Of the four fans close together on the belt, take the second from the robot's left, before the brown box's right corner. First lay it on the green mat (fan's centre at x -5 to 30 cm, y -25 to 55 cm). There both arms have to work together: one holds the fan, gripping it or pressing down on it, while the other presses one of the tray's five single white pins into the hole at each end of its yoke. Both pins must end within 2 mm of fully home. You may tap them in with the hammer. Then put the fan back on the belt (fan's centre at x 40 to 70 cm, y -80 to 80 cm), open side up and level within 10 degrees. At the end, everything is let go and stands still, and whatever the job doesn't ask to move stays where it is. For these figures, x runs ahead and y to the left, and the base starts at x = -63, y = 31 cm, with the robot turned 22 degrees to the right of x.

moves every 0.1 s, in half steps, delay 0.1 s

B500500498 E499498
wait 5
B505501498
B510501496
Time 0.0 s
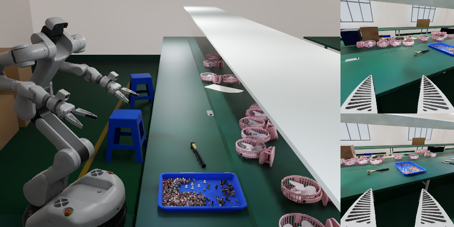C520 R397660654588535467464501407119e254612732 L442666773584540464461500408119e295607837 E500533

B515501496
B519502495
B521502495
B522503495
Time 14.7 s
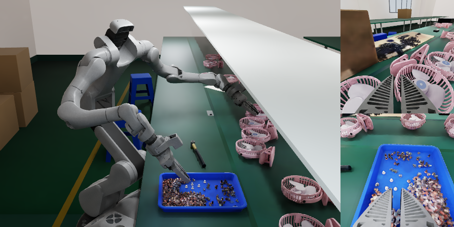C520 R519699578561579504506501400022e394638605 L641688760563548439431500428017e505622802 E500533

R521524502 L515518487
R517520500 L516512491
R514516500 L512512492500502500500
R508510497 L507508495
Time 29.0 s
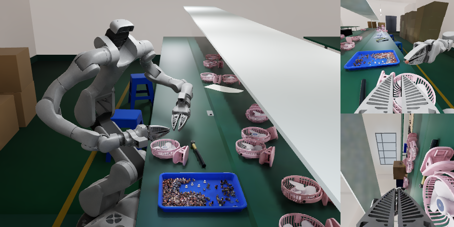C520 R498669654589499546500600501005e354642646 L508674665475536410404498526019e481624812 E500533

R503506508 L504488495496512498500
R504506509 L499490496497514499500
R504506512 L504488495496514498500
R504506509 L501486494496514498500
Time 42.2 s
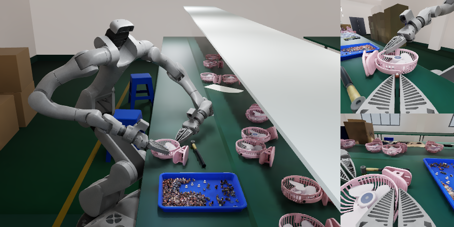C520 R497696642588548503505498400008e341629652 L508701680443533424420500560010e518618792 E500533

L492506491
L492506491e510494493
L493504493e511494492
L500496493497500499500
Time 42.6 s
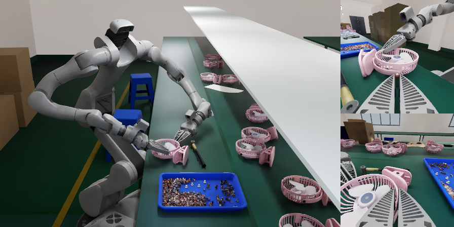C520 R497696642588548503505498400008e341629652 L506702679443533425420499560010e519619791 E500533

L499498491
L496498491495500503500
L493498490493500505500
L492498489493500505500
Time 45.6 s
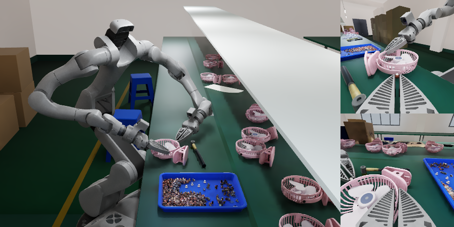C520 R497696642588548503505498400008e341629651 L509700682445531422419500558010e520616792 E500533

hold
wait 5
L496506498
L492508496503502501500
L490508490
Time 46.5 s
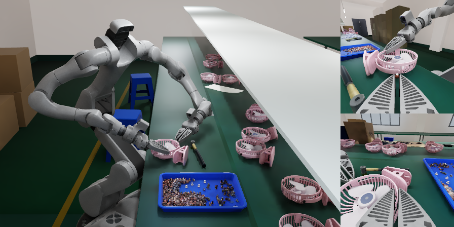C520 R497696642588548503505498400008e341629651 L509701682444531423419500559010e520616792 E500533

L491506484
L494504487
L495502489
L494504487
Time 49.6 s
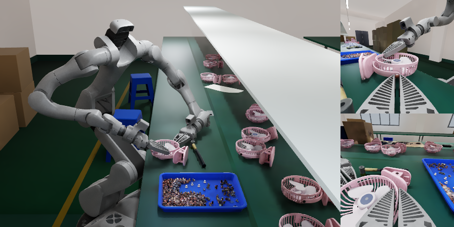C520 R497696641588548503504498400008e341629651 L505703677442516420419499559010e520628781 E500533

R498502508 L501496497
R498502508 L501496497
R500502507 L501496497
R500502507 L501496497
R500502507 L501496497
R500502507 L501496497
R500502507 L501496497
R500502507 L501496497
R500502507 L501496497
R500502507 L499496498
R500502507 L501496497
R500502507 L499498496
R500502507 L499496496
R500502507 L499496496
R500502507 L498496494502498499500
R500502507 L498496494
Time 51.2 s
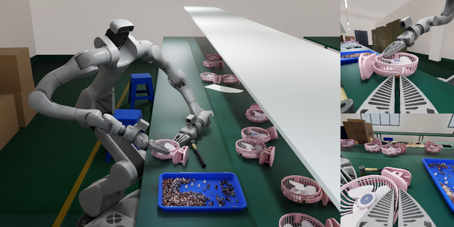C520 R497696641588548503504498400008e341629651 L505703677442517420419500559010e521628781 E500533

R498502508 L497494495
R500502510 L497494495500500500500e512486496
R500502510 L497496495e512488496
R500502510 L499494496
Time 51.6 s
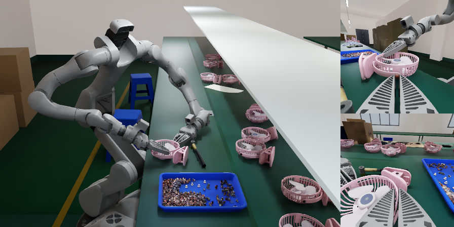C520 R497696640588548502504497400008e341629651 L505703676443518420419499558010e522626781 E500533

R500502510 L498496497
R500502510 L498496497
R498502508 L498496497
R498502508 L498496497
R500502510 L498496497
R500502510 L498496497
R498502508 L498496497
R498502508 L498496497
R500502510 L498496497
R500502510 L498496497
R498502508 L498496497
R498502508 L498496497500500500514
R500502510 L498496497500500500511
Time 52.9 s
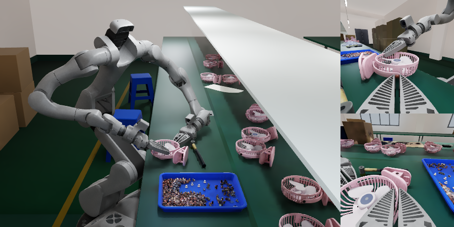C520 R497696640588548502504497400008e341629651 L504703676442518420419500559014e522625781 E500533

R500502510 L499496496498500501507
R500502510 L503496493
R500502510 L503496493
R500502510 L503496493
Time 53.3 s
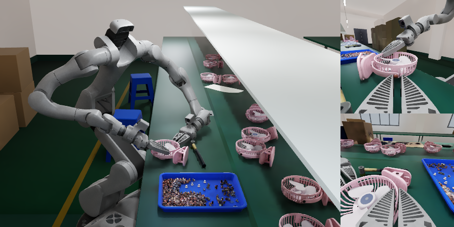C520 R497696640588548502504497400008e341629651 L504703677442518421419500559018e523625781 E500533

R500502510 L507494500
R500502510 L511494505
R500504510 L513494508
R499502506 L511498505
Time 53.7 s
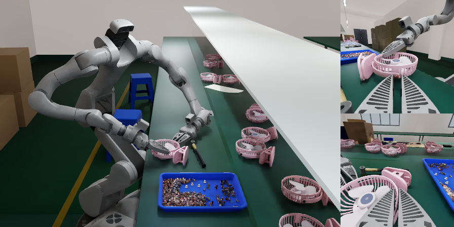C520 R497696642588548503505498400008e341629651 L505702678441518421420500559019e523625781 E500533

L511498505
L512496506
L515494507e510488498
L513494508e512486496
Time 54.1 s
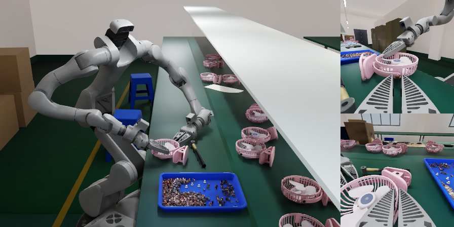C520 R497696642588548504505498400008e341629651 L505702679441517421420499560019e523625781 E500533

L519492504
L516496501
L508500502
L504498499
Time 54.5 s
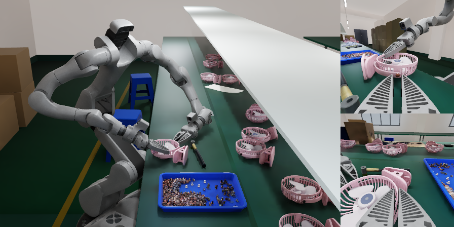C520 R497696642588548504505498400008e341629651 L507702680442518421419500559019e524623781 E500533

L503498498
L503498498
L504498499
L504498499
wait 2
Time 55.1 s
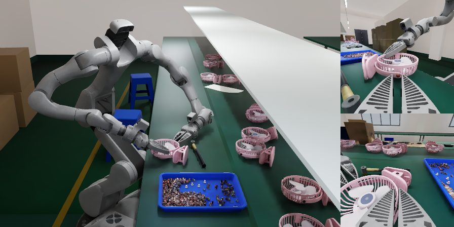C520 R497696642588548504505498400008e341629651 L507701680442517420419500559019e524623781 E500533

hold
R501502497500500500514
R501502497500500500513
R499500498500500500511
R500500500
hold
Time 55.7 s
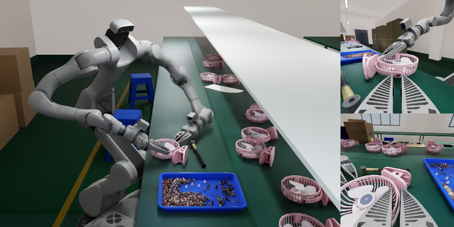C520 R497696642588548503505498400019e341629651 L507701680442517420419500559019e524623781 E500533

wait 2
R494484502 L503486505
R488466501 L507470510502498499500
R468446496 L506440508505498497500
R450434491503496498500 L501420509508498497500
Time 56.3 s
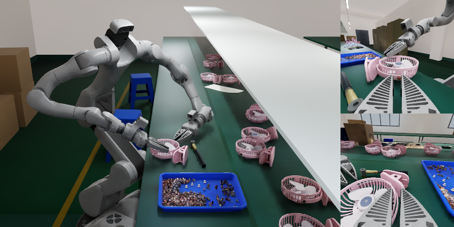C520 R496690639588547502504497400019e339625652 L508696680443518420418500558019e525618784 E500533

R428438484505492494500 L502410492511496495500
R415444472506492491500 L501406473515496494500
R418466469505494494500 L502436454517496493500
R431480470507496495500 L506468445516494491500
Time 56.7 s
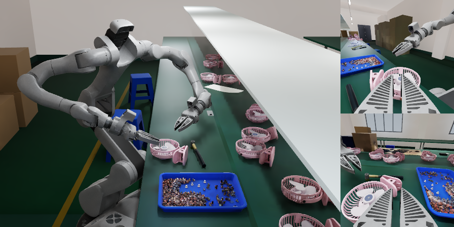C520 R481676632590542508510498400019e330610656 L510677674448527419416498554019e526597793 E500533

R438480467505496494500 L504480439514496493500
R458486478504498495500 L502486457508498494500
R460486477504498495500 L502494454508498494500
R451478468503494493500 L504500439513496494500
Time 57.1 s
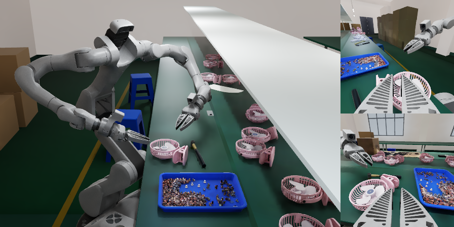C520 R471673626592538511512500401019e327605659 L511674664452535420414497551020e527592793 E500533

R444478461502494492500 L505496426512496492500e505524489
R462486473501498494500e499500513 L502496450508498494500e501526494
R467486477501498494500 L486514459512498499500
R463480472503498493500 L496512442512496496500
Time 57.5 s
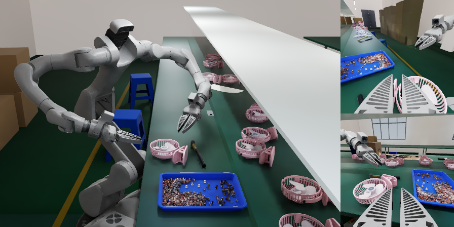C520 R462669620593534515516500401019e327603661 L512674652455543422412496548020e529596791 E500533

R460480467501498494500 L505498426511496492500
R472486478499498496500 L503494449508498494500
R481490486501498497500 L504496446507496495500e510540469
R484488487502498496500 L508506434510494493500e514550454
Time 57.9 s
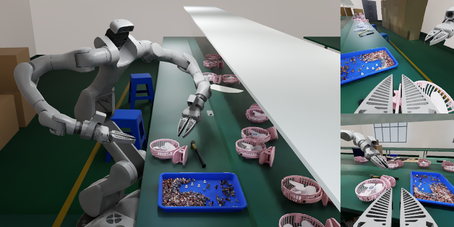C520 R456667615594531516517501401019e327604661 L514673640460550423410497544020e532602784 E500533

R484488487 L499514428513496494500
R490492490 L501502448507498495500
R496494498 L507504447505496494500
R500496500 L509520440511494492500
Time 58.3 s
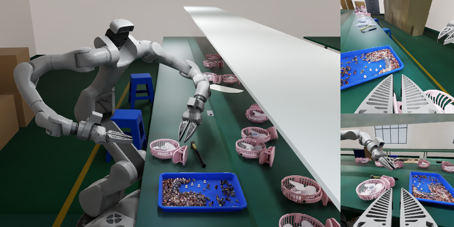C520 R454666614594530517517501402019e327604660 L514676630463556425409496542020e535609775 E500533

R500496500 L509518428511494492500
R500496500 L509508447508496494500
R500496500 L507512451508496494500
L510526442510496493500
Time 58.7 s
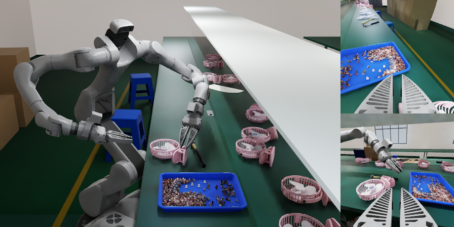C520 R454665614594530517517501402019e327604660 L515680619468562429408496538020e538613762 E500533

L509528433511496492500
L509516450508496494500e500516437
L506516452507496495500e495516437
L504534446511494495500
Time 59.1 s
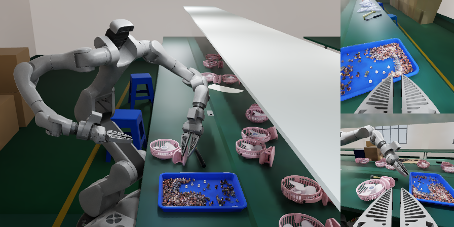C520 R454665614594530517517501402019e327604660 L517686607473569433406497535020e539616746 E500533

L507538439511494492500
L507520454507496495500
L505514462507496495500
L508522465508496494500
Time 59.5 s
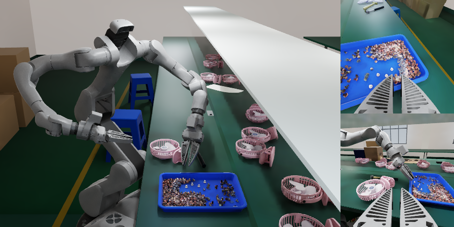C520 R454665614594530517517501402019e327604660 L518692598477574436405498532020e538617734 E500533

L505518465507498495500
L507514471505498497500
L506510477
L502508486502498496500
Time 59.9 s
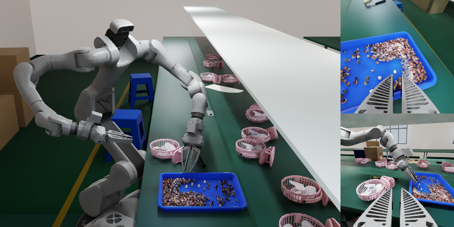C520 R454665614594530517517501402019e327604660 L518696592480577439405498530020e536616725 E500533

L502504489
L503508491503498498500
L505508489
L505506489
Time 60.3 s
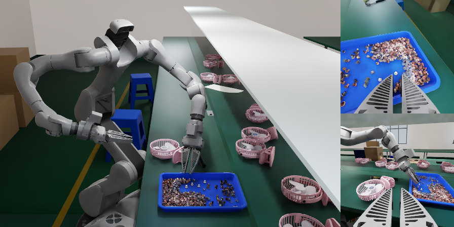C520 R454665614594530517517501402019e327604660 L518697590481578440404499529020e535615722 E500533

L506506491
L503504491502500496500
L502502489
L504502495
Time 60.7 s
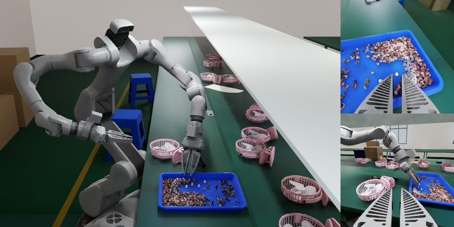C520 R454665614594530517517501402019e327604660 L518698588482579441404499529020e534615719 E500533

L504502499
hold
hold
hold
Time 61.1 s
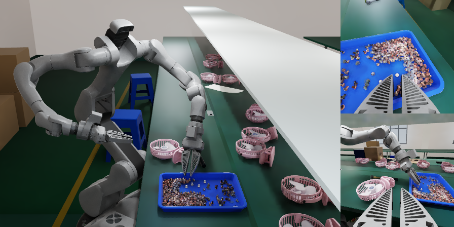C520 R454665614594530517517501402019e327604660 L519698588482579441404500529020e534614719 E500533

hold
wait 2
L496510491
L492520481
L491522477
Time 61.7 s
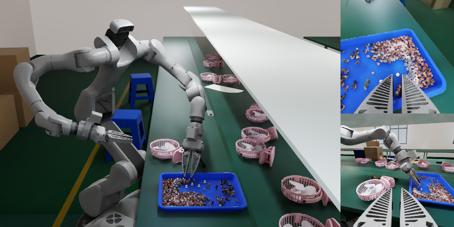C520 R454665614594530517517501402019e327604660 L518701587483579442404500529020e533615717 E500533

L492520479
L493516483
L492514486
L495510489
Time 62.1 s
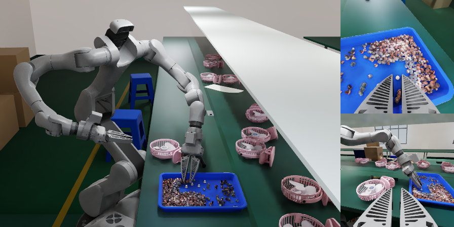C520 R454665614594530517517501402019e327604660 L518704584483579442404500529020e531615714 E500533

L495504493
L497504495
L497508495
L497508495
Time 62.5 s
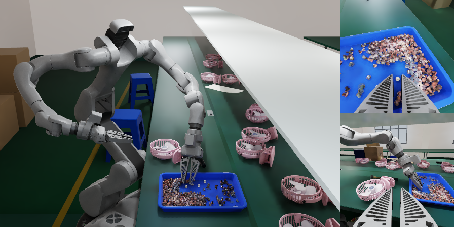C520 R454665614594530517517501402019e327604660 L517706583483579442404500529020e530616713 E500533

L495508493
L495508493
L497504495
L498500497
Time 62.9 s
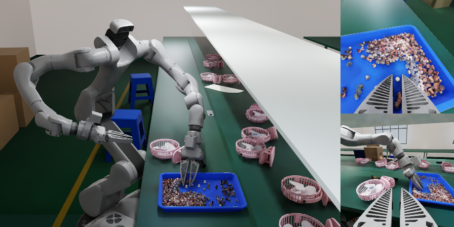C520 R454665614594530517517501402019e327604660 L517708582483579442404500529020e529616712 E500533

hold
L498498497
hold
hold
hold
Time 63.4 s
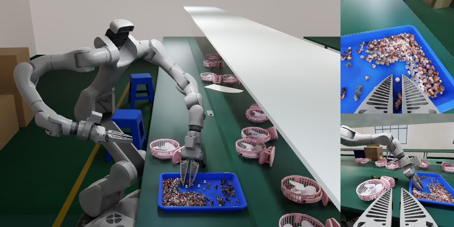C520 R454665614594530517517501402019e327604660 L517708582482579441404500529020e529616712 E500533

hold
L500500500501498502495
L500500500501498502495
L501500502500500500492
L500500503500500500493
L498500501500500500495
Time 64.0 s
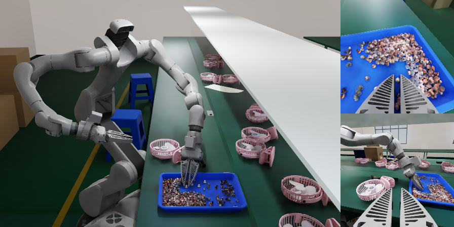C520 R454665614594530517517501402019e327604660 L517708582482579441404500529010e529616711 E500533

L498500501500500500495
L500500500500500500495
L500500500500500500495
L500500500500500500495
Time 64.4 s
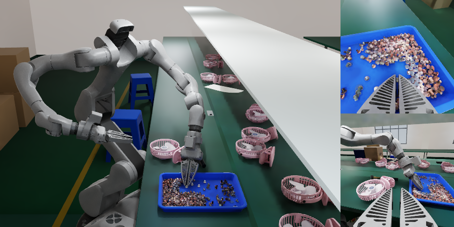C520 R454665614594530517517501402019e327604660 L517708582483579441404500529005e529616712 E500533

L500500500500500500495
L500500500500500500506
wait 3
L500492500
L500484500
L502460499
L503442498
L501430502498498504500
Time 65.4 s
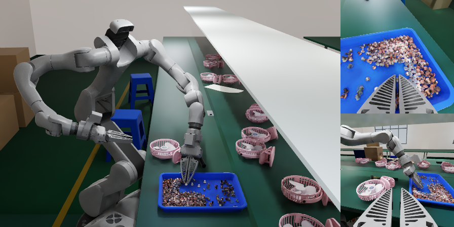C520 R454665614594530517517501402019e327604660 L516703582482579441404500529005e530615712 E500533

L500424507497496507500
L500426510499496506500
L500458507
L494462519496492512500
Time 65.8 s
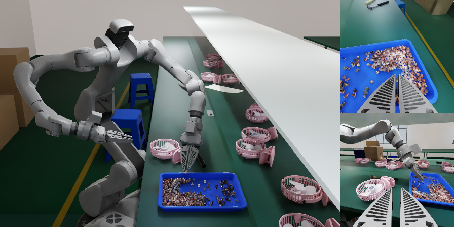C520 R454665614594530517517501402020e327604660 L516689583480578440404496526005e533614717 E500533

L484448533493486525500
L485470535495490521500
L481494540497488524500
L478494545493484532500
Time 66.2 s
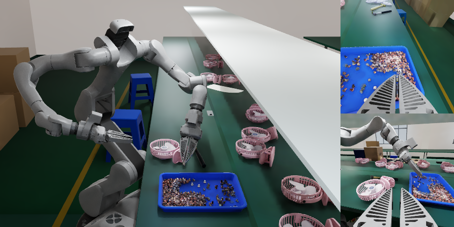C520 R453665614594530517517501402019e327604660 L514680588474570434403481518005e533620726 E500533

L471502552492482535500e481558581
L468508556495482535500e477554582
L482500551492482535500
L474502550492482535500
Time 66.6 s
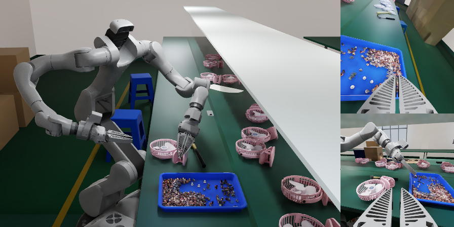C520 R453665614594530517517501402019e327604660 L509678598466559426410458508005e528631741 E500533

L471502549492482535500
L468502552491482536500e452540585
L471500549491482536500e454530588
L482502551492480535500
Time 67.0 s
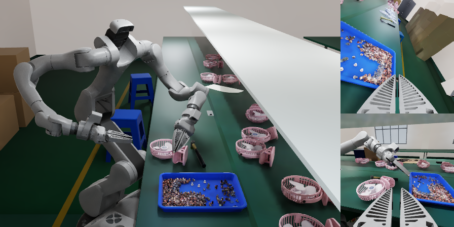C520 R453665614594530517517501402019e327604660 L504676607463546419421439501005e519640755 E500533

R509500506499494498500 L477500550492480535500
R521502512499488498500 L469502551492480535500
R538506520500480500500 L471500549494482536500
R546510524500476500500 L472500551494482536500e430512571
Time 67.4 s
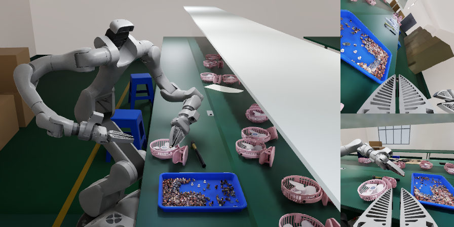C520 R457666616592530524525500403019e329606654 L499674618466530411442419495005e504646772 E500533

R555510530498472501500 L476498549491480536500e424506570
R565508533498468501500 L474498550491480536500
R567508536498466501500 L474496550491482536500
R566508532498466501500 L473494548492482535500
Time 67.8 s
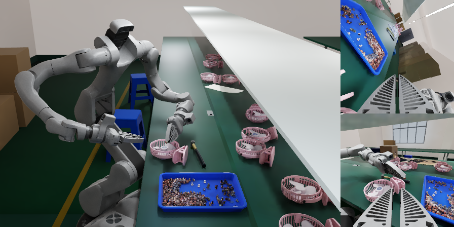C520 R468668623585531543545500411019e335612639 L495673628472516405464407495005e490647784 E500533

R541504517498480501500 L483498529496488522500
R537502511497482500500 L486498525497490519500
R538506520500480500500 L492490527493486522500
R542502515497480499500 L486494529493486522500
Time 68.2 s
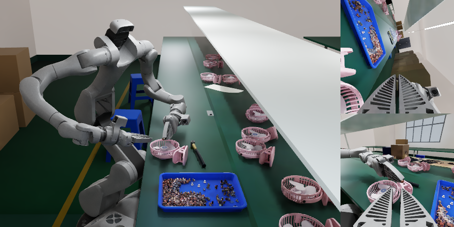C520 R476670628577531556559501419020e343615625 L492672634479508403481402496005e479646791 E500533

R526498506497488499500 L493496517496492512500
R522496504499490498500 L496496515498494511500
R521500510500490500500 L499492516496492512500
R523496506497490499500 L495494518496492512500
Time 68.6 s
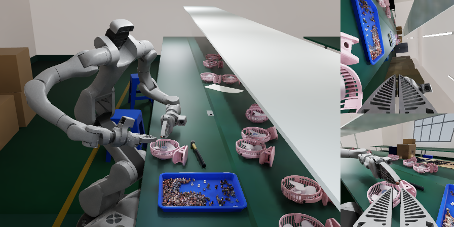C520 R481671630572532562565501424020e349617617 L489672638483504402491400497005e471645795 E500533

R518498505499492498500 L497494514497494509500
R514498503499494498500e519520492 L500496510497494507500
R512496499e513520501 L502496506498496504500
R511500502500496500500 L502496506498496504500
